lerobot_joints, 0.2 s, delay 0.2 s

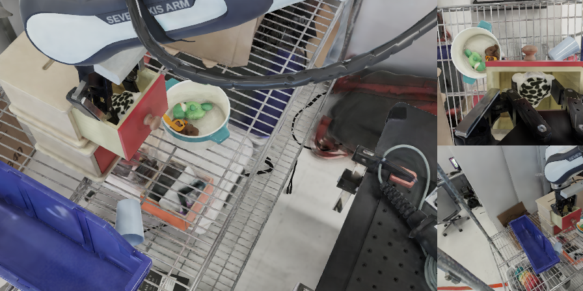R joints -2 52 10 -65 -8 105 7, 711 56 178, -20 0 -98, -1 100 0, 52. Camera 356 389 864, 25 -43 -87, -87 -49 0
{"j1.pos": -2.4, "j2.pos": 52.3, "j3.pos": 10.4, "j4.pos": -65.0, "j5.pos": -7.7, "j6.pos": 104.9, "j7.pos": 6.7, "grip.pos": 59}

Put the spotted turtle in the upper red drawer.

{"j1.pos": -2.3, "j2.pos": 51.9, "j3.pos": 10.0, "j4.pos": -66.0, "j5.pos": -7.7, "j6.pos": 106.6, "j7.pos": 7.2, "grip.pos": 76}
